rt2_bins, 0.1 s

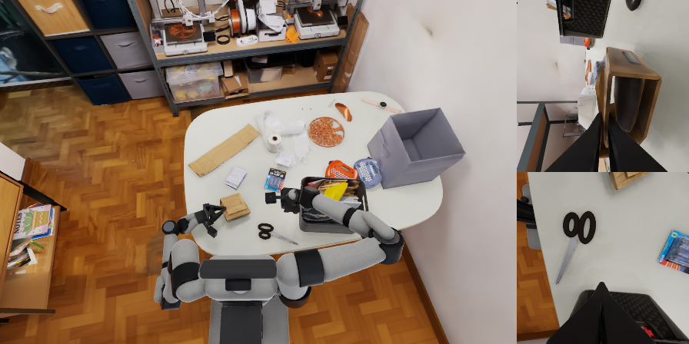R 312 -162 175, 0 26 -97, 100 2 0, 0. L 345 104 68, 40 -89 -21, -19 14 -97, 7. Camera -98 -37 1290, 46 -2 -89, -1 -100 1

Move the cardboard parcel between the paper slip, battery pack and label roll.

0 128 127 127 127 128 129 255 129 128 132 126 124 129 255
